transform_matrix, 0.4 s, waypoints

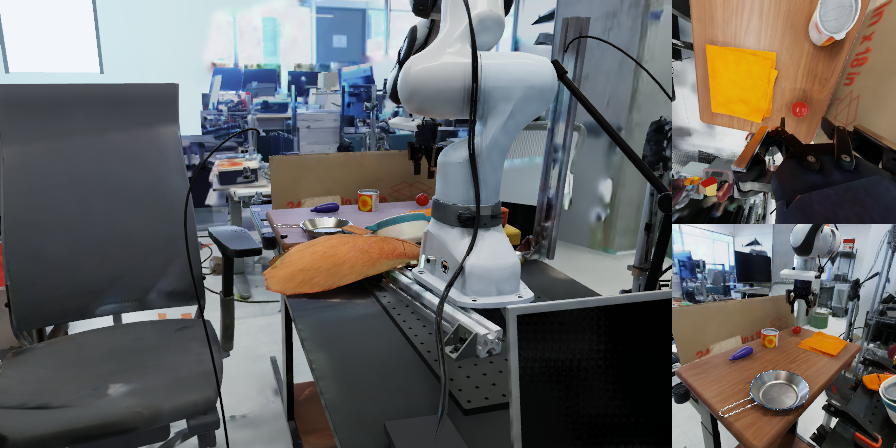R 679 -184 103, 0 0 -100, 96 29 0, 66. Camera -837 414 414, 94 -20 -28, -21 -98 0
matrix: -0.292 0.956 -0.002 0.679 0.956 0.292 -0.001 -0.184 -0.001 -0.002 -1.000 0.103; gripper: 0.066

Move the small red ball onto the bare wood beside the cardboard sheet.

done
